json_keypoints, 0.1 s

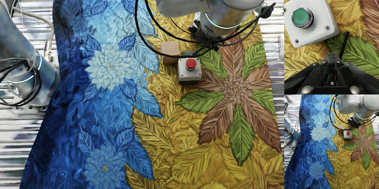R 544 188 50, -3 31 -95, 82 -54 -20, 0. Camera 421 -312 825, -8 35 -93, 99 9 -5
{"arm": {"points": [547.8, 151.4, 164.3, 536.2, 193.6, 52.2, 552.6, 182.9, 48.2]}}

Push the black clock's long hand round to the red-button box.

{"arm": {"points": [548.8, 152.9, 160.9, 537.2, 195.2, 48.7, 553.6, 184.4, 44.7]}}
